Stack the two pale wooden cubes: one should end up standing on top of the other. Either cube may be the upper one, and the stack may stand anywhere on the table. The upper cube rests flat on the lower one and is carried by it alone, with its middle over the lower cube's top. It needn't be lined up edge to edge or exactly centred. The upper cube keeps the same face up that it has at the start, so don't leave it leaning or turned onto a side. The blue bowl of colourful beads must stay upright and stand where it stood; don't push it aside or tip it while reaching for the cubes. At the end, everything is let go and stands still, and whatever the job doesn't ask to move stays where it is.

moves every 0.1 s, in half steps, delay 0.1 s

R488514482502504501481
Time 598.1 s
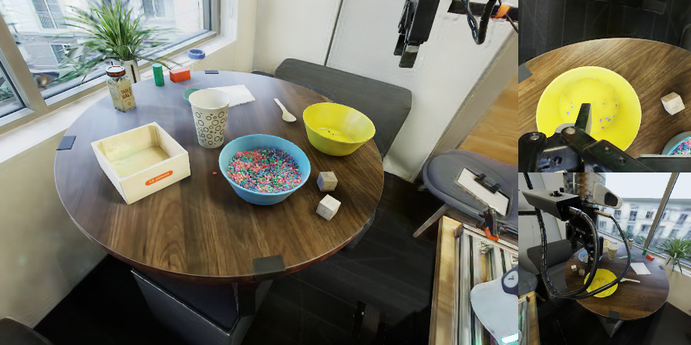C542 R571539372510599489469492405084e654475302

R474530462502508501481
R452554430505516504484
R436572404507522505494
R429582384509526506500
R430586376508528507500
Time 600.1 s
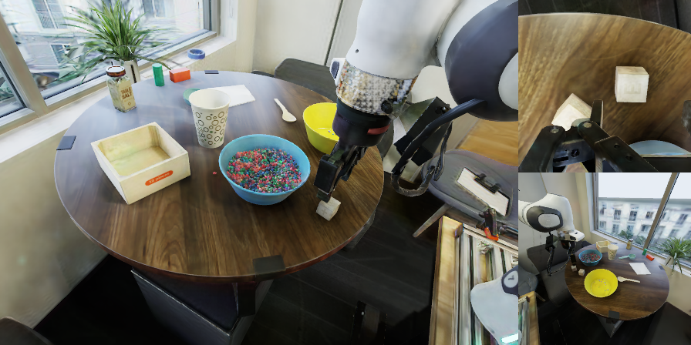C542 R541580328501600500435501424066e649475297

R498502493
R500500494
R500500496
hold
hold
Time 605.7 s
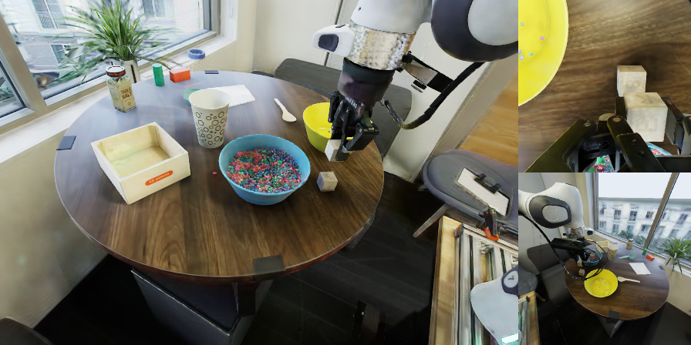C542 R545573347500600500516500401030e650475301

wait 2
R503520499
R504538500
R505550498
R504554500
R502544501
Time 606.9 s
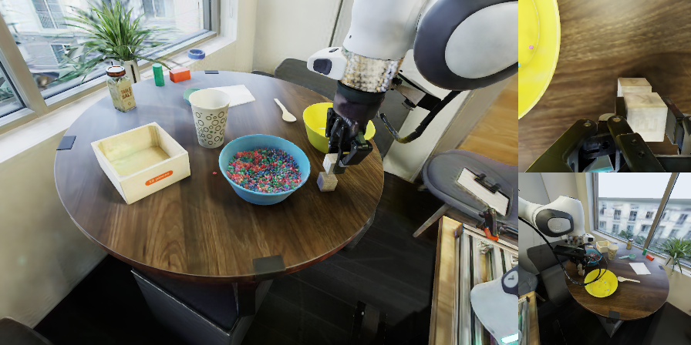C542 R546581347503600499516499401030e647475302

R498530499502502505490
R498524499502502505490
R498518499502502505490
R498512499502502505490
R498510499502502505490
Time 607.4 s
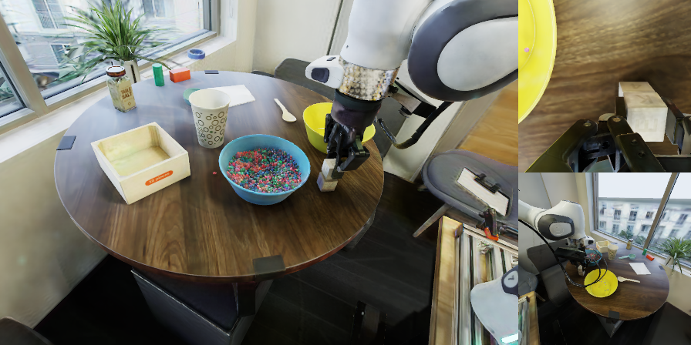C542 R547584347503600499516499401030e646475303

R498508499502502505490
R500508500
R501504498
hold
hold
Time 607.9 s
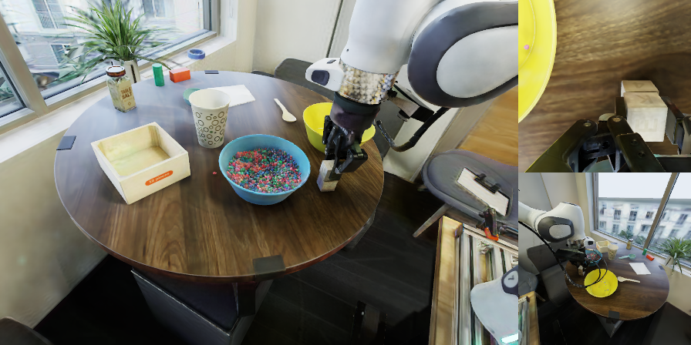C542 R546585347501600500516500401030e646475303

R505498498
R505498498
R503498497
hold
hold
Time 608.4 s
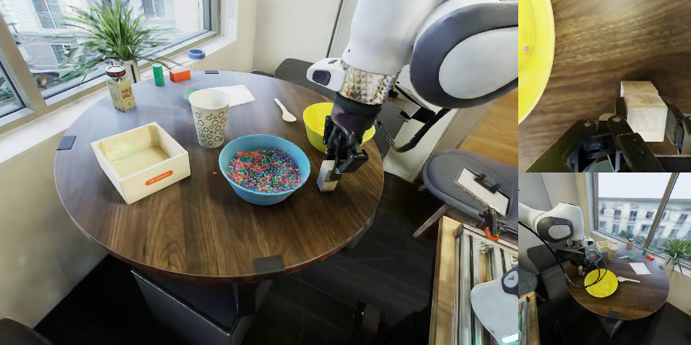C542 R546585347500600500515500401030e647475303

hold
hold
hold
R500498500500500500535
R500498500500500500535
R499492502500500500535
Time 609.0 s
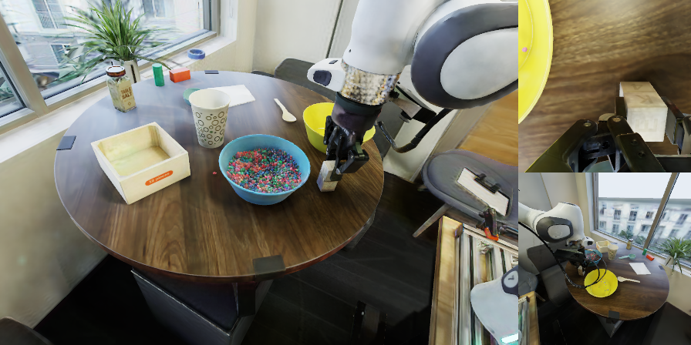C542 R546585346500600500515500401034e647475302

R499484502500500500527
R499458502500500500518
R502432501500500500509
R502410501
R502398501
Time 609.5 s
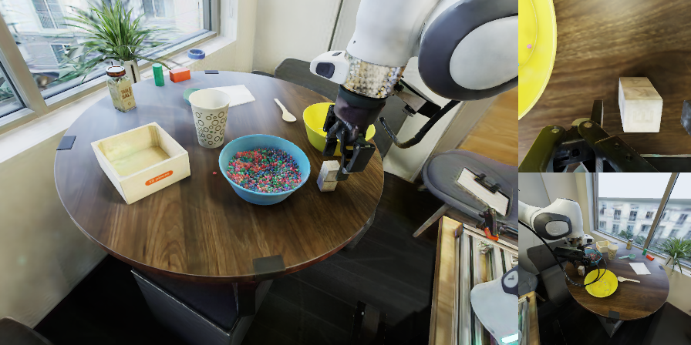C542 R546581346499600500515501401065e649475301

R502410501
R499428502
R499458502
R499480502
R497492501
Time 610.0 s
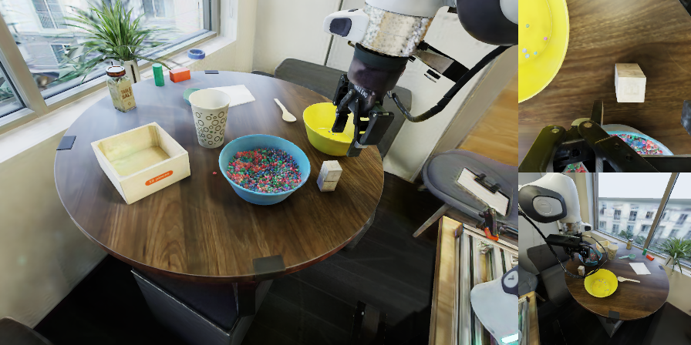C542 R547567346498600501515501401065e655475299

R497496501
R497496503
R497496503
R494498504
R494500504
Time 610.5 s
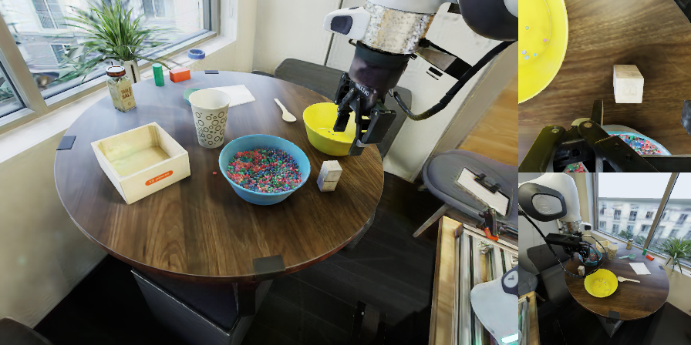C542 R547566346499600501515501401065e655475299

R494502504
R495504502
R497502503
hold
hold
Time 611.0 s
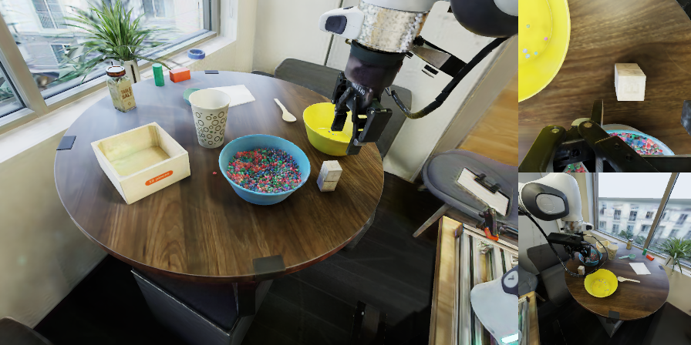C542 R546567346500600500515500401065e653475300

hold
hold
hold
hold
hold
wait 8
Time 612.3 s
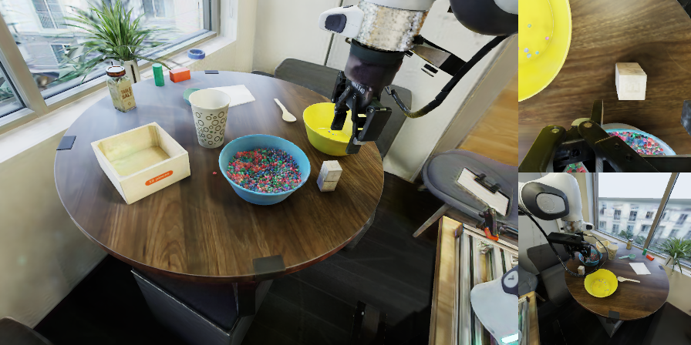C542 R546566347500600500515500401065e653475300

done
